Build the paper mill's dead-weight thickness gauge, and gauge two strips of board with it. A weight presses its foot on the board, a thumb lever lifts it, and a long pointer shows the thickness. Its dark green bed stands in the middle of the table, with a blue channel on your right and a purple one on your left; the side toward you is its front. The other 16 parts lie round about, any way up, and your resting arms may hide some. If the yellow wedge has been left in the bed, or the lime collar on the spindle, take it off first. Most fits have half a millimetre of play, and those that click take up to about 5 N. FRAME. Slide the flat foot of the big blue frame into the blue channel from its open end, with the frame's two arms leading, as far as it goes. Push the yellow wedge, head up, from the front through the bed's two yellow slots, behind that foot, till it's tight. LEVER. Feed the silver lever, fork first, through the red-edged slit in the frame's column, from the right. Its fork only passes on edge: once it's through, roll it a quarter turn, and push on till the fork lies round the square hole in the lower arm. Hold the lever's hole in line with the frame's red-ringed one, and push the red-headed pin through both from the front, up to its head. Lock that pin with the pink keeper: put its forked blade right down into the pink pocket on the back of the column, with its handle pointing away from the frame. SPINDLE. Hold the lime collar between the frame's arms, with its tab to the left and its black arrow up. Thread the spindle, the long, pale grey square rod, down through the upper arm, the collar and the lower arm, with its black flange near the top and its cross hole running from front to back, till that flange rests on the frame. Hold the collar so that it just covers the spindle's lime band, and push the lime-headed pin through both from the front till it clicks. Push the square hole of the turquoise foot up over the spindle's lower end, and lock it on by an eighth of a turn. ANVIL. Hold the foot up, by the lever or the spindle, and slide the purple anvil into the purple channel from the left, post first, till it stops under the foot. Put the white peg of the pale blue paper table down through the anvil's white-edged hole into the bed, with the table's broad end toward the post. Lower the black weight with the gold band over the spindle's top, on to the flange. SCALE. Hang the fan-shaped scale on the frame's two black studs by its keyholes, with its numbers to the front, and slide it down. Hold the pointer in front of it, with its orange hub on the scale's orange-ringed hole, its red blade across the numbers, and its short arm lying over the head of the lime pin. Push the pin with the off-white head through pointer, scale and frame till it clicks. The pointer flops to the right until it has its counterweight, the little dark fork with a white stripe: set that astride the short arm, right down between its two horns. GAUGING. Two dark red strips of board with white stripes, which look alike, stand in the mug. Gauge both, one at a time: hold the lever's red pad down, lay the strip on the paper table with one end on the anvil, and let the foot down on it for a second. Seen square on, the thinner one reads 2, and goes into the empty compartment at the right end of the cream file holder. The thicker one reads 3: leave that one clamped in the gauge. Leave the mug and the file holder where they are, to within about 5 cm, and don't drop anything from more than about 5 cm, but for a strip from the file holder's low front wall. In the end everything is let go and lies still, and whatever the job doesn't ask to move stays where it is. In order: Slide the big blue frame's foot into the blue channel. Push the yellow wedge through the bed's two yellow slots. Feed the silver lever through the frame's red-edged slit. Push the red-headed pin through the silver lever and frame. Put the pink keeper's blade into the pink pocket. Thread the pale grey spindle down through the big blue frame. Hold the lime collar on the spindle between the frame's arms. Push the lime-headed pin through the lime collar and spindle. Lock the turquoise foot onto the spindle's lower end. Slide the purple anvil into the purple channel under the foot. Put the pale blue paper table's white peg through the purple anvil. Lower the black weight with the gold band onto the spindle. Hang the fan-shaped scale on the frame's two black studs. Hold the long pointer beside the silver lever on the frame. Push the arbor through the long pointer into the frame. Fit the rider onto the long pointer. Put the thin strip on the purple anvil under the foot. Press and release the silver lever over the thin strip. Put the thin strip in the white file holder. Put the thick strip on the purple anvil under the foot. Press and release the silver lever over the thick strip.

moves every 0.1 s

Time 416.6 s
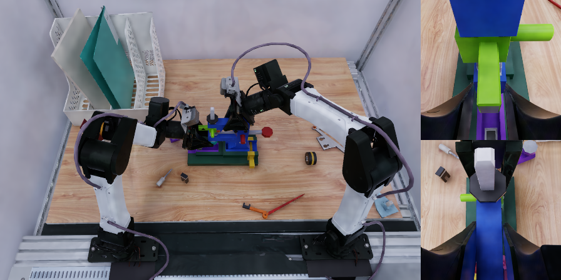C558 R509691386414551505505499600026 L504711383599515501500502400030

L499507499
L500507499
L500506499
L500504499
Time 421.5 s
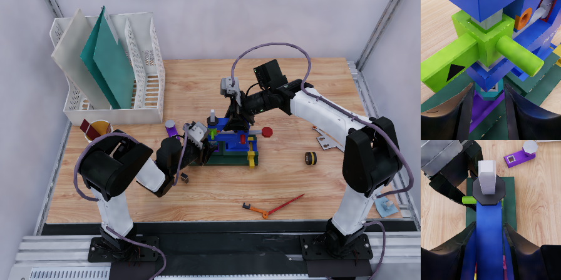C558 R509691386414551505505499600026 L504714386568516571572501431047

L500498500501500500535
hold
L500503500
L500503500
L500503500
L500502500
L500503500
L500503500
L500502500
L500502500
L500502500
L500502500
L500502500
L500502500
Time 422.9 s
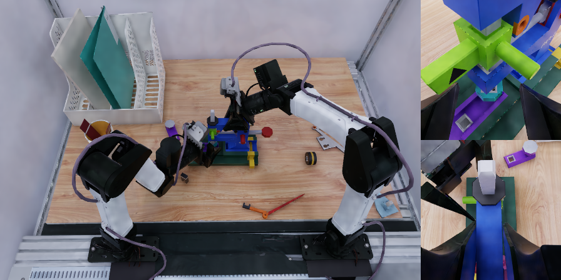C558 R509691386414551505505499600026 L504713386568515571572501431066

hold
hold
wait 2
R500500498500500500514
R501501497500500499513
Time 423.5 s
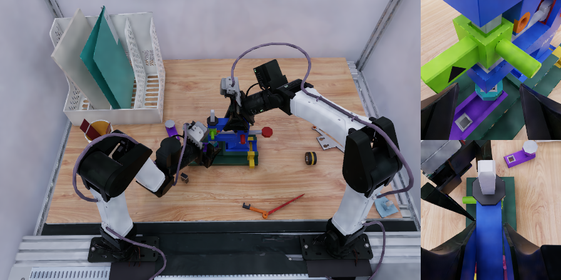C558 R510692386415552505505499600031 L504713386568516571572501431066

R507497495498499499512 L494499495
R511484494498498500500 L487498490
R516477494 L482497485
R518471495 L482490487
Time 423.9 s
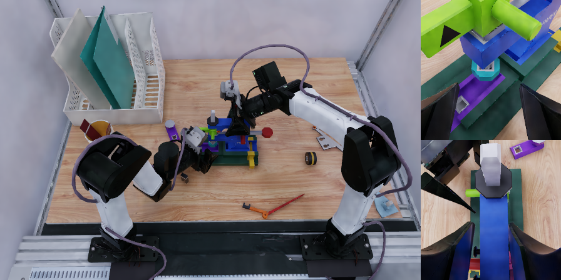C558 R512694384417555502505503600038 L501717381568520571572500431066

R516466499502499502500 L486482491504500498500
R512462499503499504500 L488482494504500498500
R508461499504498505500 L490487495503500498500
R505459500505498506500 L491491495
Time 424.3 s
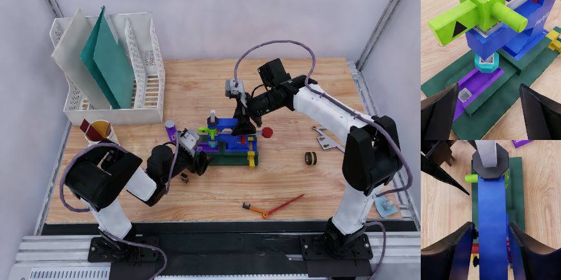C558 R516693384419558502506505600038 L498714379568518571572501431066

R503457501506498507500 L491494496
R502456502507498508500 L492492497
R501456504508498509500 L492490498
R500455504508499509500 L493491498
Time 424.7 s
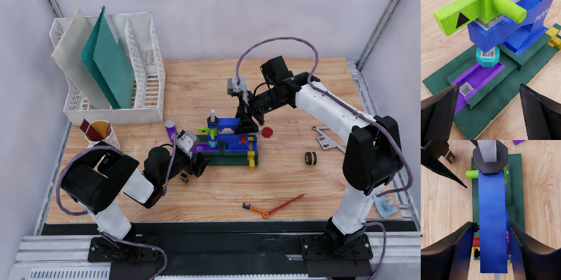C558 R518692384419559502507506600038 L496713378568517572573501431066

R499456504508498509500 L494493498
R497456504509498509500 L496495499
R497456504509498510500 L496496499
R496458504509498510500 L496497500
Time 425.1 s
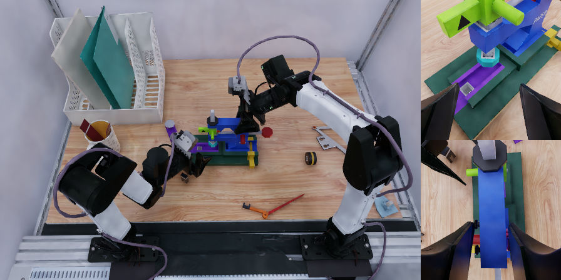C558 R518691385419559502507507600038 L496712377568516572572501431066

R496458504510498510500 L496497500
R496458503510498510500 L497497500
R496460503509498509500
R496466502508498508500
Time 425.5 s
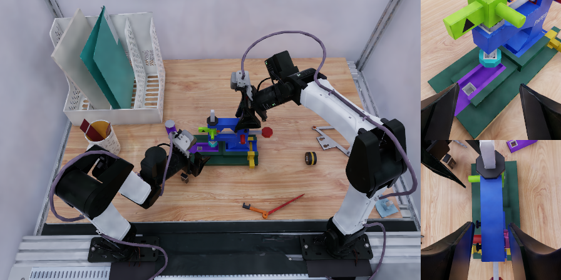C558 R518684385416555504506502600038 L495711377568516572572501431066

R496479502505498505500
R498496501
R499507502
R500509502
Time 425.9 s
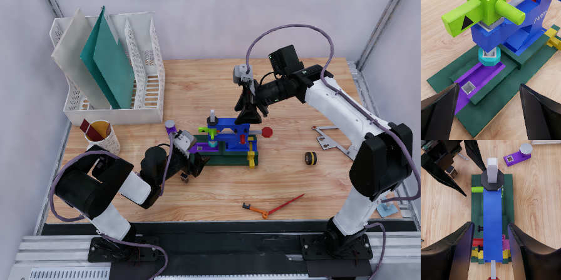C558 R517679385414551505505499600038 L495712377568516571572501431066

R500509502
R500509502
R500509502
R500508502
R500506501
R500503501
